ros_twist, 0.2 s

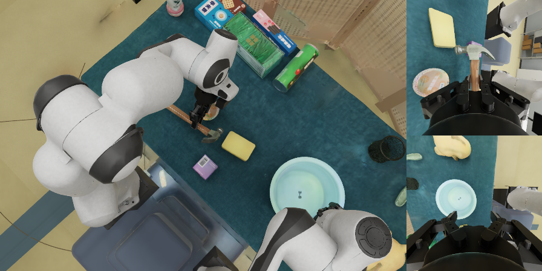R 331 -256 317, -2 1 -100, -100 0 2, 85. L 342 194 152, -58 -21 -79, -79 -11 61, 20. Camera 174 -7 1238, 14 14 -98, 71 -71 0

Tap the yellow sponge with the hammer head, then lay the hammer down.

right_twist: {linear: {x: 0.000, y: 0.000, z: 0.000}, angular: {x: 0.00, y: 0.00, z: 0.00}}
right_gripper: {position: 0.085}
left_twist: {linear: {x: 0.028, y: -0.090, z: -0.028}, angular: {x: 0.05, y: 0.17, z: 0.26}}
left_gripper: {position: 0.000}
